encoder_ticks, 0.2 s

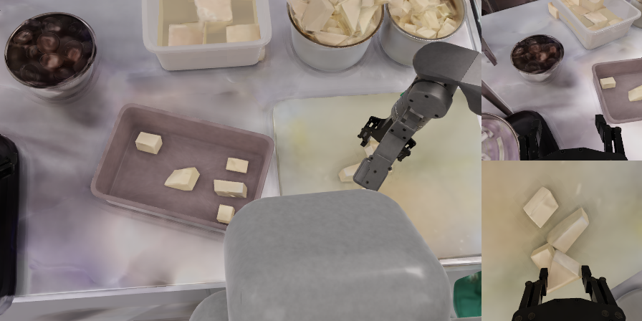R joints 106 49 -126 -103 2 -5 55, 404 -192 75, 8 11 -99, 55 83 14, 44. L joints 24 43 -57 -118 -15 58 -71, 360 439 233, 76 -31 -57, -37 -93 1, 72. Camera -32 81 1051, 40 -2 -92, -6 -100 0
3256,2604,612,880,2069,1989,2679,44,2317,2535,1398,708,1878,2711,1245,72

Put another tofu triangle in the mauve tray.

3293,2618,625,867,2092,1978,2716,43,2317,2535,1398,708,1878,2711,1245,72
